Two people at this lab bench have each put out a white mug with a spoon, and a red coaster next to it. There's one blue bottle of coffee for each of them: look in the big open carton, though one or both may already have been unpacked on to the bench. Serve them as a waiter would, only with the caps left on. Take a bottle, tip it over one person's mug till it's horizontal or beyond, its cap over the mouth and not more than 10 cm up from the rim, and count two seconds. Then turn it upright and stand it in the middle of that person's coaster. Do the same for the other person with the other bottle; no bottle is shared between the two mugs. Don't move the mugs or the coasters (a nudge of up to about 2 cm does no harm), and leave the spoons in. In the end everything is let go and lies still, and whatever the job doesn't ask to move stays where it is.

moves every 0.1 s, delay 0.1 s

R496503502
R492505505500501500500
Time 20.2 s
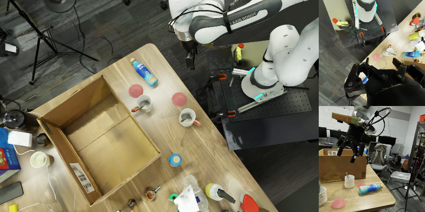C574 R543729364528593477480482404083e633620365

R481515511501504499500
R471523516502507498500
R457534523504512498500
R447543527504516497500
R439549528505518497500
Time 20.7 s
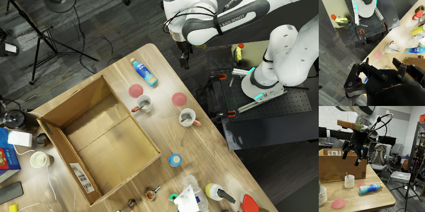C574 R534737369526594478472486405083e622621365

R435551529505520496500
R432552528505520496500
R430552527504520497500
R428551525504520498500
R428551525504520498500
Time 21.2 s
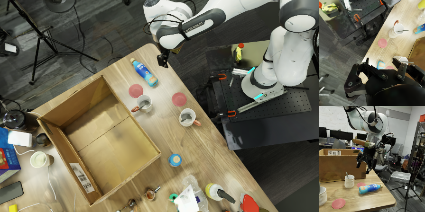C574 R513756378523595479451493413083e596629365

R428553523505519498500
R429554522504518498500
R433555519504517499500
R436555518503516499500
R445549515503514499500
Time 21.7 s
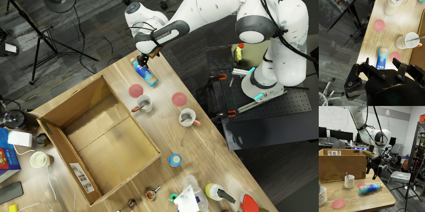C574 R491775385521596480434499425083e574645366

R452542512502512500500
R463530508501509500500
R471521505500507500500
R480510503499505500500
R487504501499504500500
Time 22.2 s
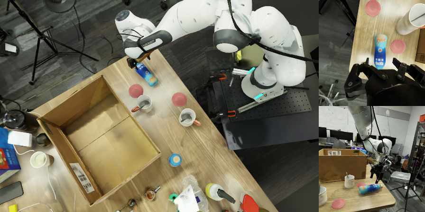C574 R479787388519596482427501431083e563658367

R492500500498503500500
R495498499498503500500
R497498498498503500500
R498499498498503500500
R499499498
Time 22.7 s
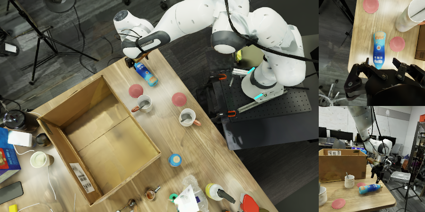C574 R477787389518597481426501433083e562659368

hold
R500500498
R500500498
hold
hold
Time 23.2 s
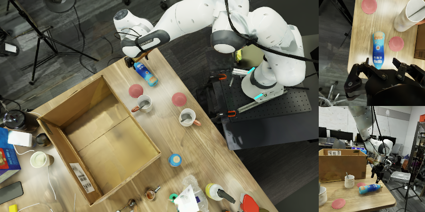C574 R477787388518596480425500434083e561660368

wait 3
R501504499
R502509498500499499500
R502522497
R501533498
R500540499
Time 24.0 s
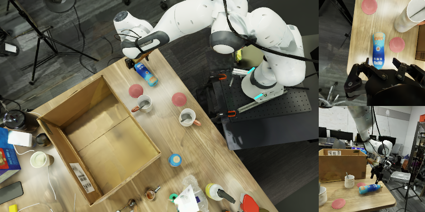C574 R479791387520596479425501433083e560662368

R497543501
R495537502
R494530503501499503500
R493521503501499504500
R493515503501498504500
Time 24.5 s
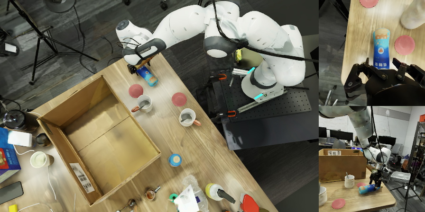C574 R480804386522595479425502434083e557669369

R493510503501498504500
R494508503501498503500
R494506503501498503500
R495504503500498503500
R495503503500498503500
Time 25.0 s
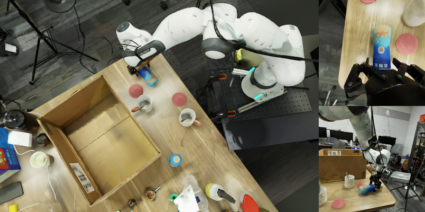C574 R479806386521595479425502434083e556671369

R496503503500498503500
R496502503501498503460
R497502502501498503460
R498502501501499502460
R500501500500499501460
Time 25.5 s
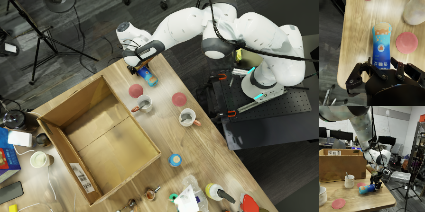C574 R478807387519596479426501433063e556672369

R502501500500500501460
R502500500500500500460
R502500500500500500460
R502500500500500500460
R502500500
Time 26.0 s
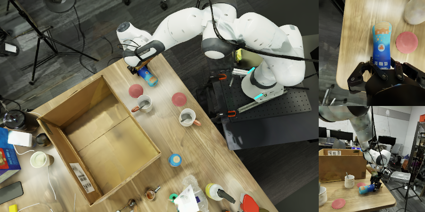C574 R478807387519596479426500433059e556671369

R502500500
R502499500
R502499500
R502495500
R502491500500498500490
R502481498501494501490
R502472497502489501490
R502462491506484505490
R502455486509480508490
R504456482511481509490
R507459481511482509490
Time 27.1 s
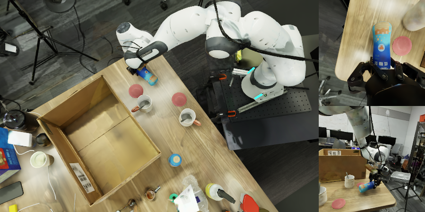C574 R475799383513598487439497421059e559664366

R509467487509487507490
R510475494507490505490
R510482502505494502490
R508487507504496501490
R505489508503498500490
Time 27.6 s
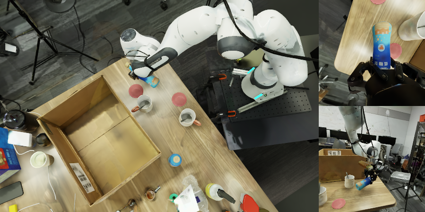C574 R477793378507600493448498415059e564656360

R503490508503498500490
R501490506503498500490
R500489506503498500490
R500490504
R501493502
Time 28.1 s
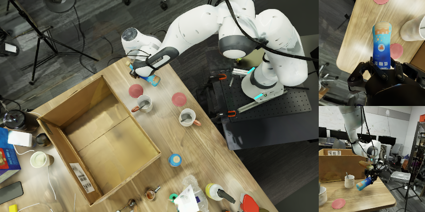C574 R477791379506600495450499414059e565654360

R502496500
R502499500
hold
hold
hold
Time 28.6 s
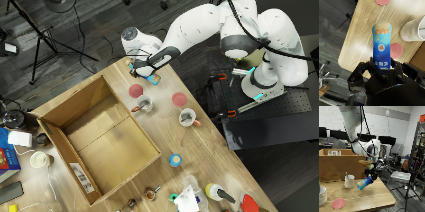C574 R477790380506600496450500413059e565653360

hold
hold
hold
R502499496498499498490
R504498492497497498490
R509493481493492496490
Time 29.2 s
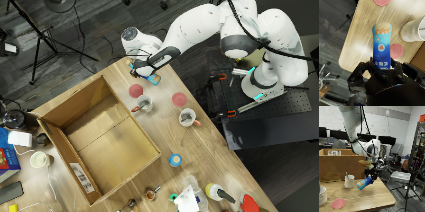C574 R479790379508600496450500414059e566653360

R513488470489487495490
R520481457484481494490
R525477449479478492490
R529474444477476491490
R531473442475475490490
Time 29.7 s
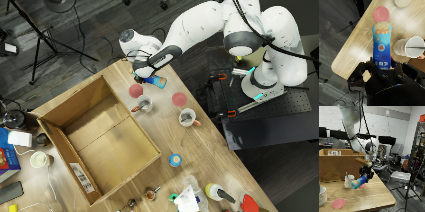C574 R488786366522596485469492405059e568650361

R530473442475475491490
R529473441475475491490
R525476446477477493490
R521479450478479494490
R515484460481483497490
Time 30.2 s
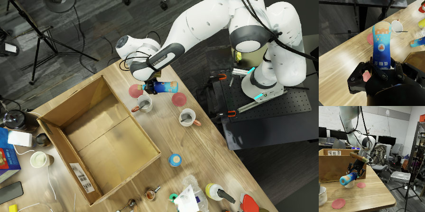C574 R502777346543586473497472404059e570648361

R510488467483486499490
R505491476486491501490
R501493481488494501490
R498494486490497501490
R496495489492499501490
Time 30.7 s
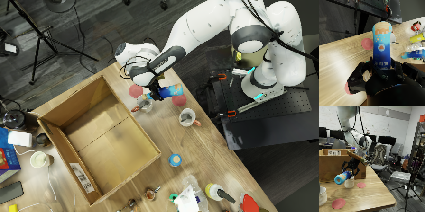C574 R507775340550582472509463408059e570648361

R495496490492500502490
R494496491493500502490
R494496491493501502490
R494496491493501502490
R494497493494501501490
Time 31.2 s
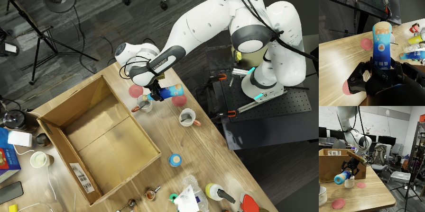C574 R507774338549581469510460409059e570648361

R495498496497501501490
R496499497
R498500498
R499501498
hold
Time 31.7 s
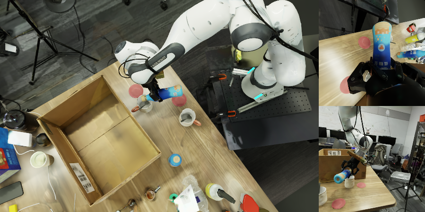C574 R505773337548581466509457410059e570648362

hold
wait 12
R497500502500499502490
R494500504499498504490
R486501509498495511490
R478501514496492517490
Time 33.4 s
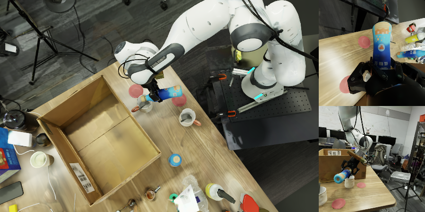C574 R504774337547582466511457410059e570648362

R470501519494489524490
R468499522492488528490
R469498522490487531490
R473496521488487532490
R477495518488487532490
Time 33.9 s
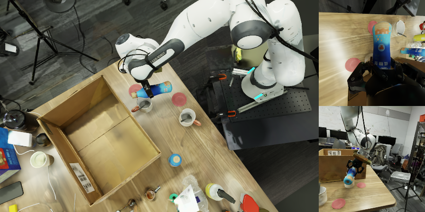C574 R489776344524590463537456418059e571647365

R479495516487487531490
R482494514488488530490
R483495513488488529490
R485495512488489529490
R485496511488490529490
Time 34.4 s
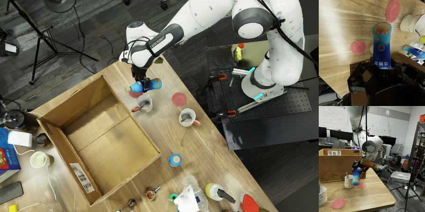C574 R479775349498586448562461432059e573646374

R485497510487491528490
R485500509487491528490
R485502509486492528490
R485502508486492528490
R484502507485493529490
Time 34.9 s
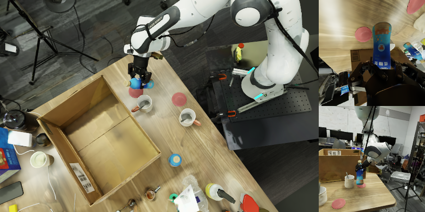C574 R473775352478570432579472446059e574650385

R482500506483494529490
R483498504481496529490
R483497503481497529490
R486497502483499526490
R488496501485499523490
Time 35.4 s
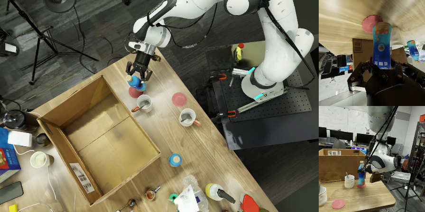C574 R468776354463544418588488454059e573660399

R490495499489500518490
R492494498492500514490
R494493497495500510490
R496492497497500507490
R497492498499500505490
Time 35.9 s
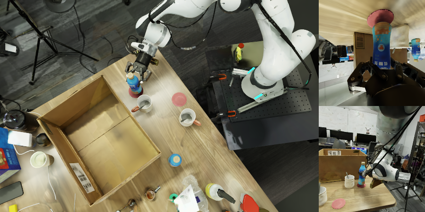C574 R466777354458530414589495455059e573668406

R499492499499500505490
R500492499499500504490
R501494500499500503490
R503497500
R503500500
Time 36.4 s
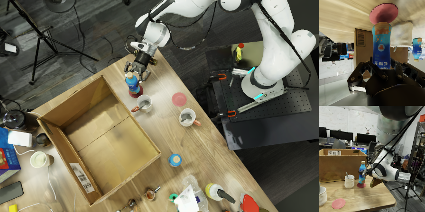C574 R465774354457527414589498455059e573669407

R504501499
R503501498
R503500498
R502500498
hold
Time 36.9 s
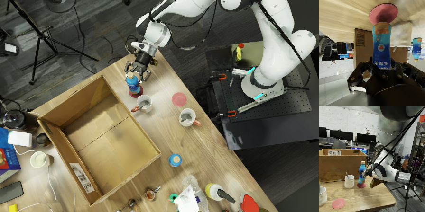C574 R466775354457527414589498455059e574669407

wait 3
R500504501
R501509501
R501513501
R501517501502500500490
R500518502
R499519502
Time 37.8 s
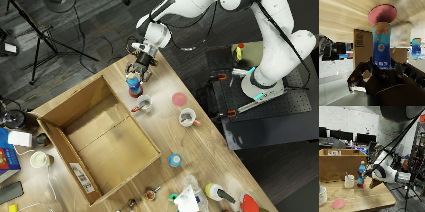C574 R467777353457526413590499456059e574670408

R498517503
R496516503
R495514503
R494512503e497510502
R494511504e497509502
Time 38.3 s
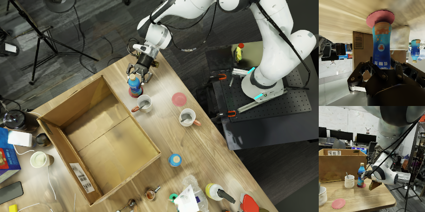C574 R468779353458526413590498456059e573671408

R494510504
R494509503502500500525
R494508503502500500525
R494507502502500500525
R496506501501499500518
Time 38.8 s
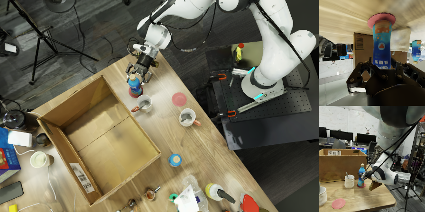C574 R466780354457527414589499455073e573672408

R499506500501499499510
R501505500
R501503500
hold
hold
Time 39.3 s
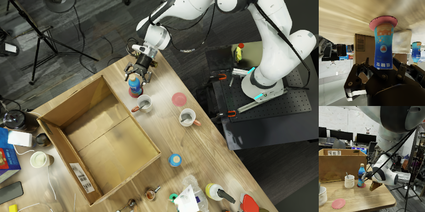C574 R466782354457528414589500455083e572674409

hold
hold
hold
hold
hold
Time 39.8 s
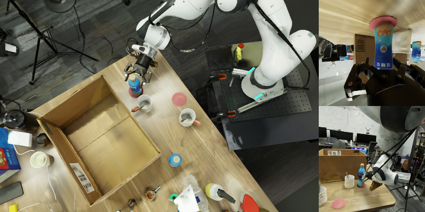C574 R466781354457528414589499455083e573673409

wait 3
R503498503
R504497506
R511493511
R517488516
R531479516
R544470513500500499500
R556460500501500497500
R564453489502501497500
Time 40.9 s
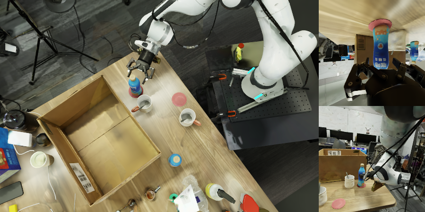C574 R472777360457530415589498454083e578666409

R566452470505502495500e544423472
R565454456507503495500
R563461445510503494500
R562467439513504494500
R560472438514504493500
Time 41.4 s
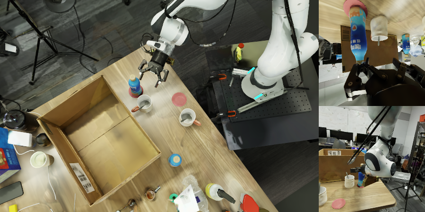C574 R490761343458536417588493453083e591644398

R558474440515505494500
R556476444516505494500
R553478446517505494500
R550481447517506494500
R548483447517506495500
